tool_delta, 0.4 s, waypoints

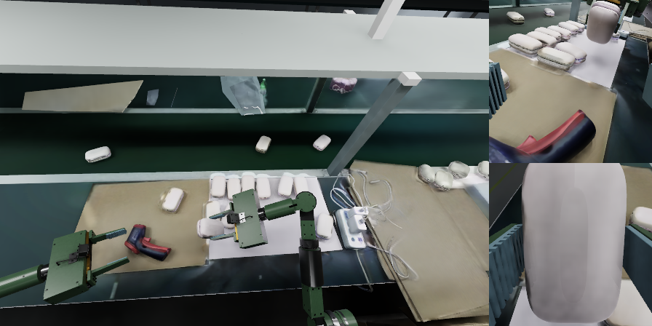R -61 608 179, -89 44 -12, -17 -6 98, 57. L -321 603 122, 89 19 42, 45 -18 -87, 86. Camera 745, 4 82 57, 100 -5 0

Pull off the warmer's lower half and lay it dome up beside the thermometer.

R566482572490550510459 L522520571453526522494
